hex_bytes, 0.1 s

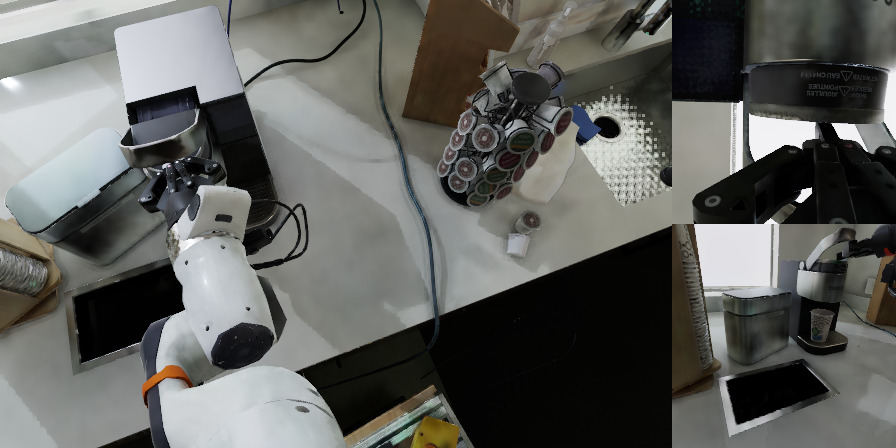R -258 517 315, -46 26 85, -88 2 -48, 0. Camera 860, 0 93 36, 100 0 0

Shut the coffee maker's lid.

8008008008058067FBFFE
